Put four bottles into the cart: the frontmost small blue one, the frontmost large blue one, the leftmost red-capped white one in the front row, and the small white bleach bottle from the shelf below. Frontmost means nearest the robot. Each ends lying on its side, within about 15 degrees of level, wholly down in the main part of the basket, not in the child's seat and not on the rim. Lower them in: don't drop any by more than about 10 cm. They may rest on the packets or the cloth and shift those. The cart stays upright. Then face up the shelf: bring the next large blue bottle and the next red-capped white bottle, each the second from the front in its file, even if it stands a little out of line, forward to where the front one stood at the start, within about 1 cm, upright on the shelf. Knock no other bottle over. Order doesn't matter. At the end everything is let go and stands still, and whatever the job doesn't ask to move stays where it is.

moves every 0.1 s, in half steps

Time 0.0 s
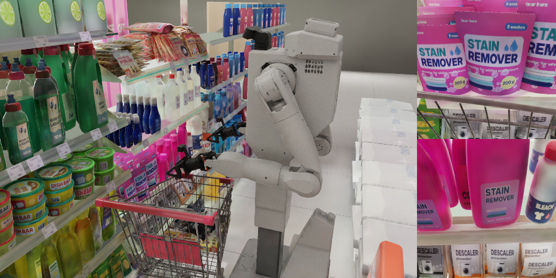C520 R504681769414537534538502593089e649671703 L458682654414538533536500593089e607670601

L494452490503500507500
L486408482506502515500
L482376473508502520500
L482376473508502520500
L485380478508502520500
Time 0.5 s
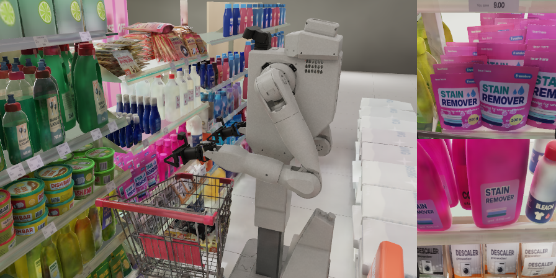C520 R504681769414537534538502593089e649671703 L455660648410525535536500593089e606671598

L483380481508502520500
L483378479508502520500
L482378477508502520500
L478380479508502520500
L475378480508502520500
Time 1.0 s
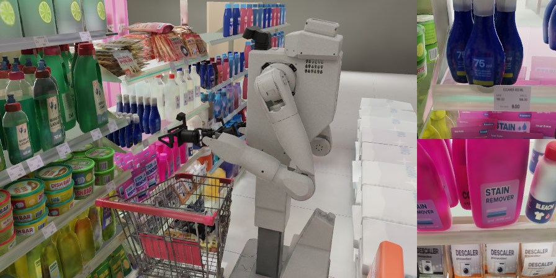C520 R504681769414537534538502593089e649671703 L451631642407507536536499593089e597673598

L460410497504502516500
L448440511502502510500
L453474517
L464492513
L475498513
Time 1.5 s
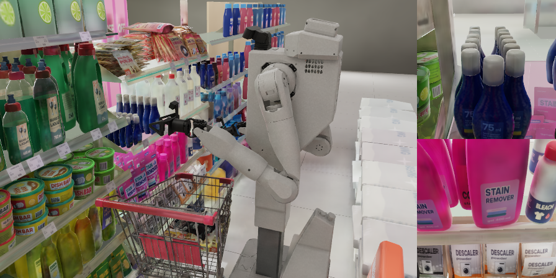C520 R504681769414537534538502593089e649671703 L442619643407499537537500593089e581677600

L480504510
L482504509
L484498509
L483500507
L484500509
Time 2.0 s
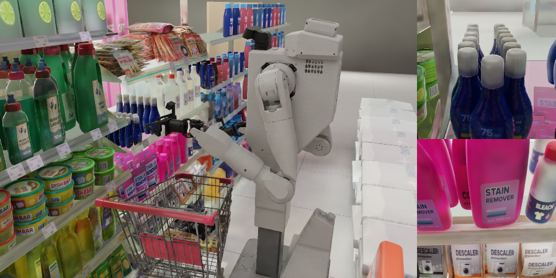C520 R504681769414537534538502593089e649671703 L439620645407500538538500593089e578678601

L488500507
L493500505
hold
L498504501
L498504501
hold
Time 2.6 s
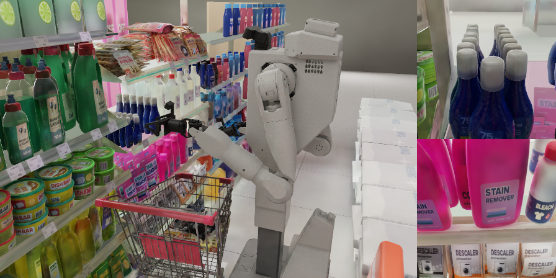C520 R504681769414537534538502593089e649671703 L437620645407500538538500593089e577678601

hold
hold
hold
L479494513500500500460
L461490527500500500460
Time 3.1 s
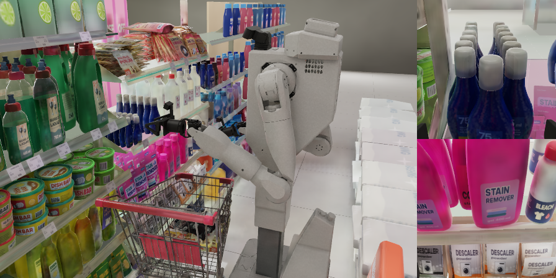C520 R504681769414537534538502593089e649671703 L435621647407501538538500593065e574679602

L448486532501500502467
L453486522501500502487
L468494511
L473496509
L476500510
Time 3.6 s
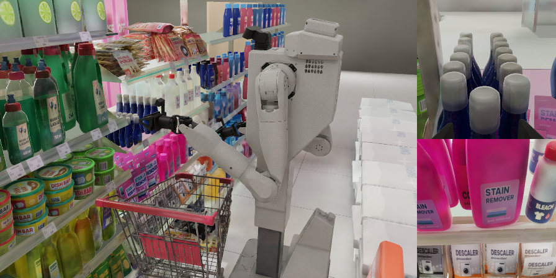C520 R504681769414537534538502593089e649671703 L426619652408500538538500592041e563679606

L476502510
L479496507
L484494504
L484498504
L484500504
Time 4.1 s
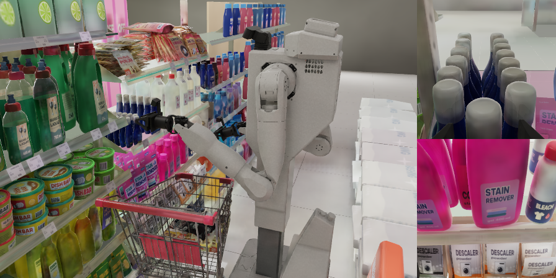C520 R504681769414537534538502593089e649671703 L422619653408500538538499592041e559679607

L484500504
L489498505
L494500502
hold
hold
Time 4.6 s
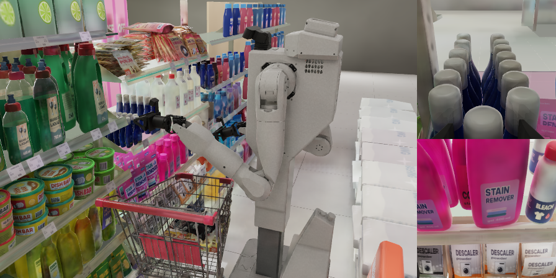C520 R504681769414537534538502593089e649671703 L420619654408501538538499592041e557679608

hold
L499500498501498502460
L499500498501498502460
L500500500500500500473
L501500502500500500477
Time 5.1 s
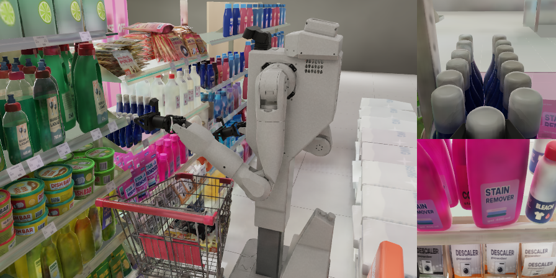C520 R504681769414537534538502593089e649671703 L419619654407500537537500593023e556679608

L501500502500500500477
L503500501502500499477
L502484499
L502468499
L500458500
L500446500
L502460499
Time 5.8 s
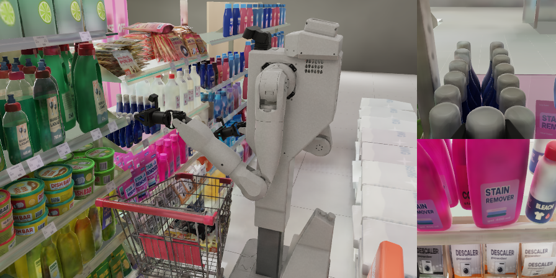C520 R504681769414537534538502593089e649671703 L420615655407502538538499593023e553679609

L501480497
L500492496e496498491
L498496496
L499496498
hold
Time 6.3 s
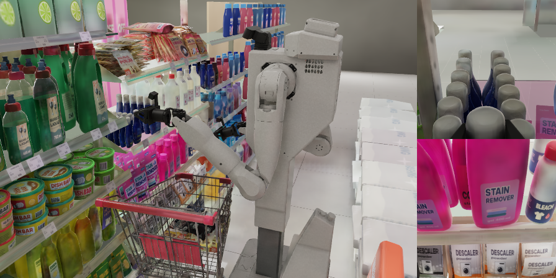C520 R504681769414537534538502593089e649671703 L419612655407501538538499593023e552679608

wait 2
L526498489
L552498479
L567506473
L565516473498502496490
Re509500518 L554524480497502493490e557496459
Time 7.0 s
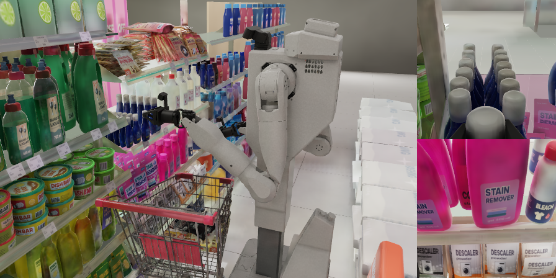C520 R504681769414537535538502592089e649671703 L431612649407501538538499593023e563679603

Re510500520 L543528482494502492490e547494457
L536548483490504487490
L535564481488506481490
L536568483487508479490
L536572483487508479490
